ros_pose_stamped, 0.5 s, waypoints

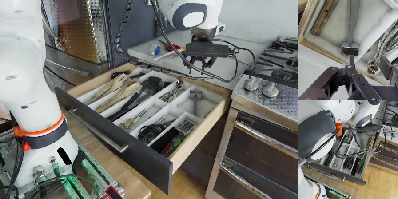R 593 -123 42, 19 14 -97, -59 81 0, 46. Camera -63 -514 412, 56 59 -57, 72 -70 -2
pose: {position: {x: 0.5925, y: -0.1235, z: 0.0416}, orientation: {x: -0.310, y: 0.943, z: 0.037, w: 0.112}}
gripper: {position: 0.0461}

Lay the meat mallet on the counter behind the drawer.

pose: {position: {x: 0.6125, y: -0.1311, z: -0.0265}, orientation: {x: -0.291, y: 0.948, z: 0.039, w: 0.125}}
